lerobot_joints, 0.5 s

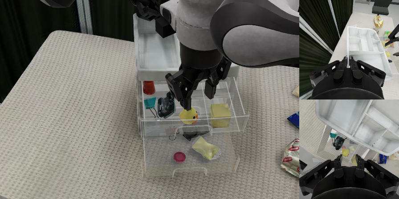R joints 130 -65 -83 -130 -68 98 -9, 407 31 195, 2 -4 -100, 70 -71 4, 46. L joints -9 9 9 -122 -52 130 64, 593 147 231, 18 -58 -79, -96 -28 0, 5. Camera -130 0 769, 65 16 -74, 23 -97 0
{"right_j1.pos": 130.4, "right_j2.pos": -65.3, "right_j3.pos": -82.7, "right_j4.pos": -129.9, "right_j5.pos": -67.8, "right_j6.pos": 98.2, "right_j7.pos": -9.5, "right_grip.pos": 55, "left_j1.pos": -8.6, "left_j2.pos": 9.4, "left_j3.pos": 8.7, "left_j4.pos": -122.2, "left_j5.pos": -52.4, "left_j6.pos": 130.2, "left_j7.pos": 64.4, "left_grip.pos": 6}

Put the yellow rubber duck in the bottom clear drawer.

{"right_j1.pos": 131.4, "right_j2.pos": -66.8, "right_j3.pos": -84.0, "right_j4.pos": -129.9, "right_j5.pos": -68.5, "right_j6.pos": 100.0, "right_j7.pos": -9.3, "right_grip.pos": 54, "left_j1.pos": -8.6, "left_j2.pos": 9.4, "left_j3.pos": 8.7, "left_j4.pos": -122.2, "left_j5.pos": -52.4, "left_j6.pos": 130.2, "left_j7.pos": 64.4, "left_grip.pos": 0}
